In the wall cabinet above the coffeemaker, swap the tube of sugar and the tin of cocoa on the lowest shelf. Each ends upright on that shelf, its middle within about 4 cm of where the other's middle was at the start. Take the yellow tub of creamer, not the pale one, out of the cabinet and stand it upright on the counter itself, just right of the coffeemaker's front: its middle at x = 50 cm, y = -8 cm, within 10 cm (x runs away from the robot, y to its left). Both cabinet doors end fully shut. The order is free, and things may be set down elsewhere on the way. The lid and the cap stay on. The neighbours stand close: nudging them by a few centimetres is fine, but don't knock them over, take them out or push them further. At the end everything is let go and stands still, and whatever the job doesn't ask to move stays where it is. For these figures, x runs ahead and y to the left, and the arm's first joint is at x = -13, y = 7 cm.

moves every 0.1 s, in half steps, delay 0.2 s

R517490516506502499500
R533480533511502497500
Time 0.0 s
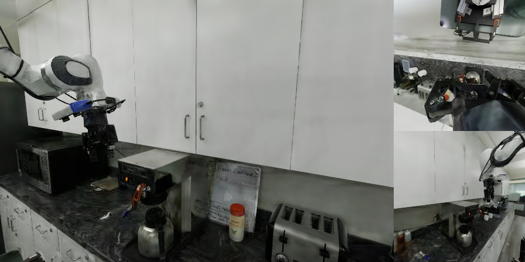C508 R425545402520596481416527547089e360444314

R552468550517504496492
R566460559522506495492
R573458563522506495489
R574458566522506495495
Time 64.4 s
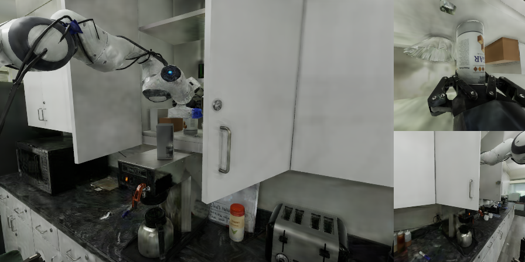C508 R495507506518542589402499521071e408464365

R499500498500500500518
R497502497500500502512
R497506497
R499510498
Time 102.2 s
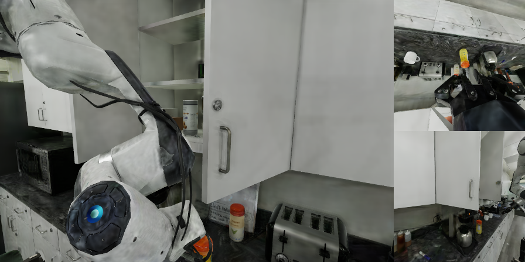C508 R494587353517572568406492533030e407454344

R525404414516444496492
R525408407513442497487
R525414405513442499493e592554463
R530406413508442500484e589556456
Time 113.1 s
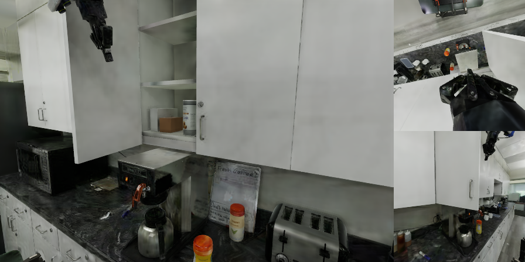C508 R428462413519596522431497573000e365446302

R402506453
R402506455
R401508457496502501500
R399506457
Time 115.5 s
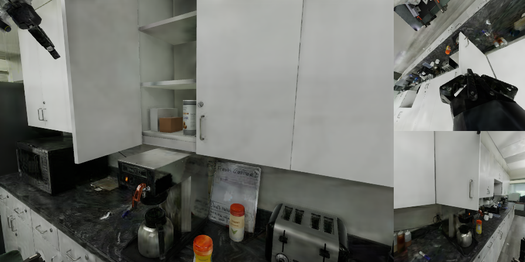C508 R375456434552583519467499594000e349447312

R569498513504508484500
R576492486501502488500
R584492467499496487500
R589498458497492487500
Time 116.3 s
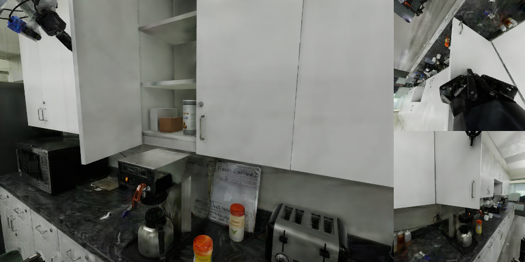C508 R393456442560578518476496597000e351446318

R587516458496484491500
R586516461496484493500
R582516467496484493500
R583516473495484495500
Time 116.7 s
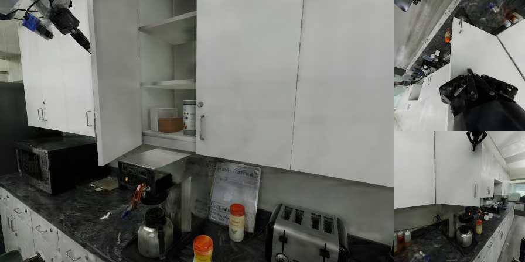C508 R410455438561577521472496596000e352446314

R583518479495484495500
R578518484495482495500
R580518493495482497500
R582518502495482497500
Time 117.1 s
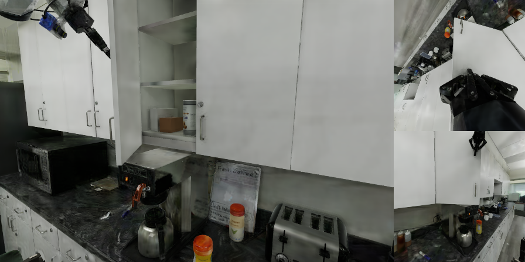C508 R425455436561576524468496595000e354446313

R579518505495482497500
R579516513495482497500
R580514518495482497500
R577510521495484497500
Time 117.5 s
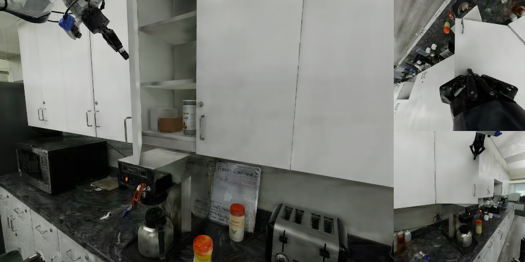C508 R437455437560576526464496593000e357445314

R580508528495484497500
R580506534495482497500
R577504538494482499500
R574504541494482499500
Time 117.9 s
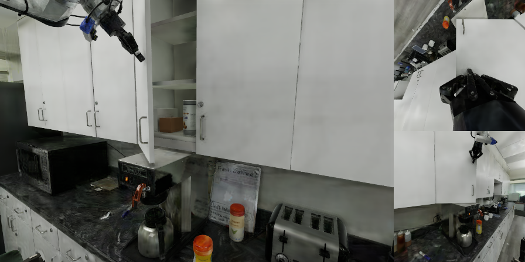C508 R452456441559575529459497591000e363443319

R573502547494482499500
R570502552497482497500
R569500556497482497500
R568500560497482497500
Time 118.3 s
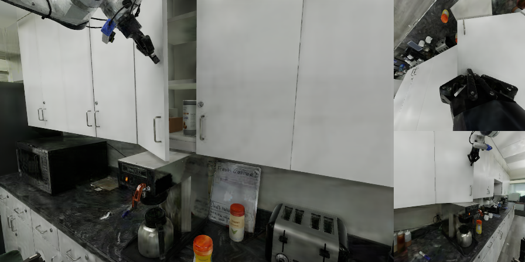C508 R464457446557576531455497589000e370443326

R567500564497482497500
R562498567497482497500
R557498568497482497500
R551496568495482497500
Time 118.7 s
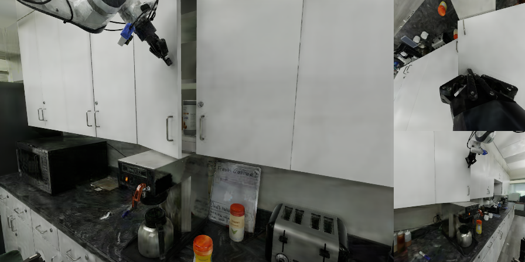C508 R474457453556576534452497587000e378444334

R544496564495484497500
R527496548495486497500
R520496542494486499500
R512496534494488499500
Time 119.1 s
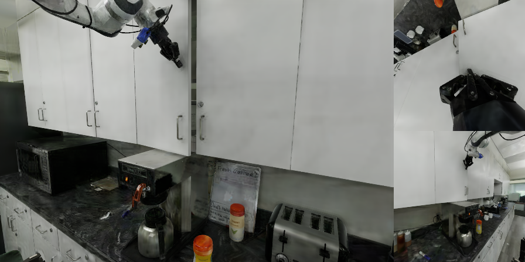C508 R484458462555575536448497585000e386447343

R509494531494488499500
R502496523494488499500
R499498522494488499500
R495500519492490498500
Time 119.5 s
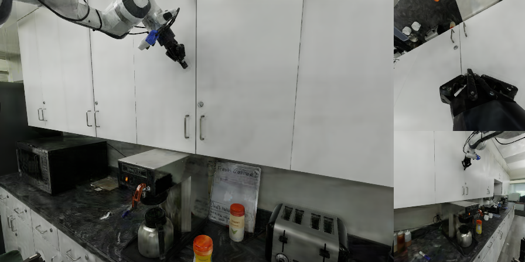C508 R489457468554575538446496584000e392450349

R494500517492490498500
R491500518492490498500
R491500520492490498500
R489500520492490498500
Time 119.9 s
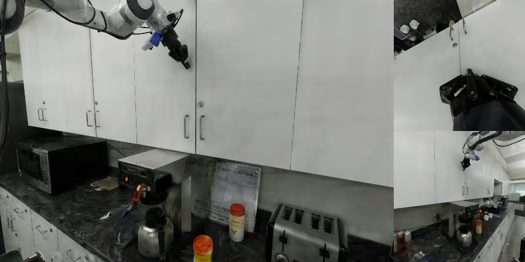C508 R492457471554575539445496583000e395452352

R487498519495490497500
R487498519495490497500
R487500519497490495500
R487500519497490495500
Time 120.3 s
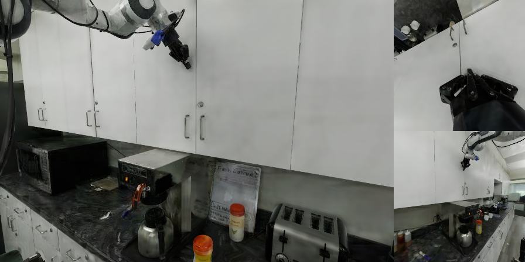C508 R492457471553576538445497583000e396453354

R487500519497490495500
R487500519497490495500
R487500519497490495500
R487500519497492495500
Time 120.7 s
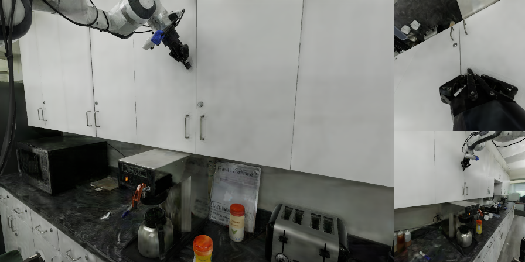C508 R492457471553576538445497583000e396453354

R487500519499492496500
R487500519499492498500
R487500519499492498500
R487500519499492498500
R487500519499492498500
R474490498499492498500
R461480476499492498500
R447464454499494498540
R437450431499494498540
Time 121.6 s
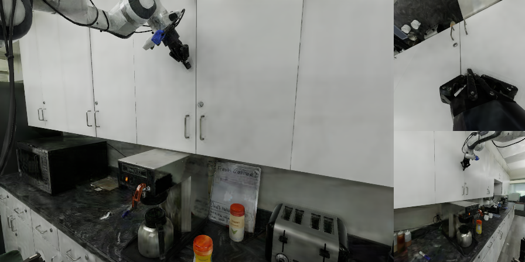C508 R492457471553576538444498583000e396453354

R432444417497494497540
R431446411494496499540
R444470426492496500540
R456494446492496500540
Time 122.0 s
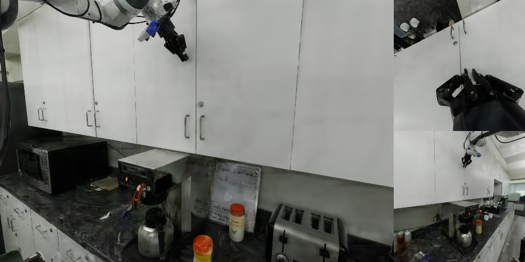C508 R489450468553574541443496582020e393450350

R470514464492496500540
R478522472491496502540
R481522475492496500535
R481516477494496501526
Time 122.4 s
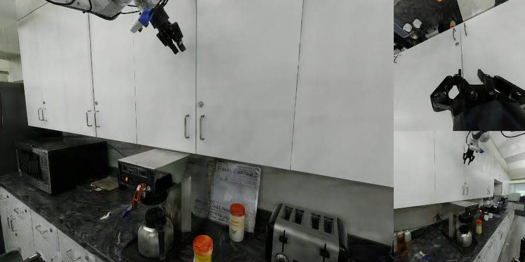C508 R484444462553574541442496582058e389448345

R481512477494498501517
R484514482496498501509
R491518487
R497518495
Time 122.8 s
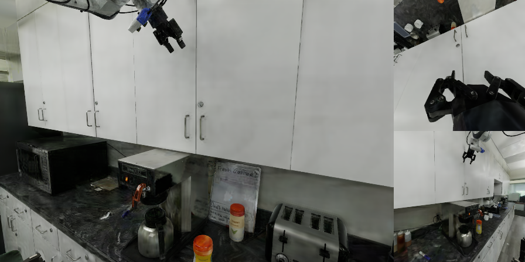C508 R482444460553575540441498581088e388447344

R504514501
R505506505
R504500507
R504496507
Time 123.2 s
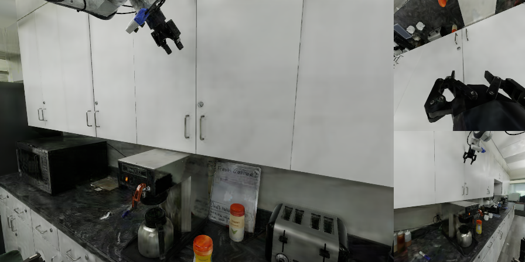C508 R481446458552576539441499581089e386446342

R504494507
R504494507
R504496507
R502496507
R503498505
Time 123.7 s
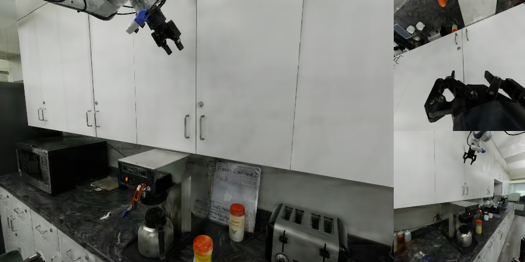C508 R481446458552576539441499581089e386446342

R503498505
R503498505
R503498505
R501498504
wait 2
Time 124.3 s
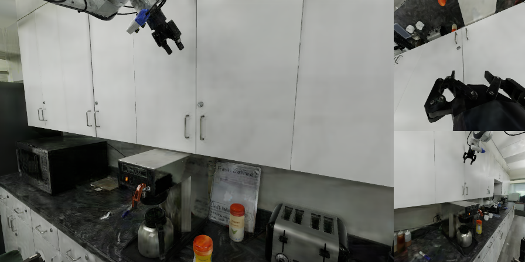C508 R482446458552575539441499581089e386446342

hold
hold
hold
hold
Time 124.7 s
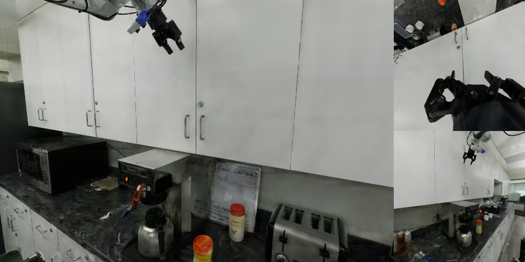C508 R482446459553575540441499581089e387446343

hold
hold
hold
hold
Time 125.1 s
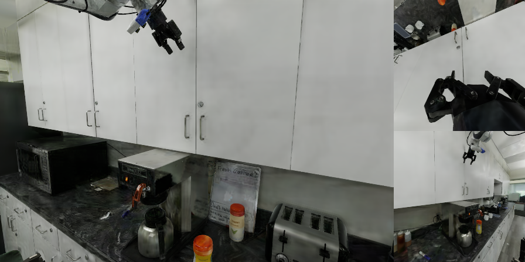C508 R482446459552575540441499581089e387446343

hold
hold
hold
hold
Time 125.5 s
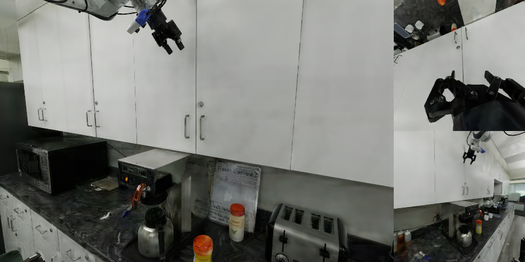C508 R482446459552575540441499581089e387446343

hold
hold
hold
hold
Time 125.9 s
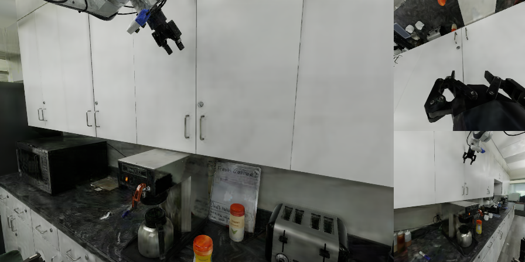C508 R482446459552576540441499581089e387446343

done
